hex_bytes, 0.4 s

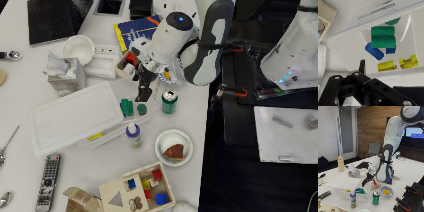R -83 731 435, -40 91 -6, 15 0 -99, 88. Camera 894, 0 89 45, 100 0 0

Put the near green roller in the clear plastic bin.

802802804800800800000
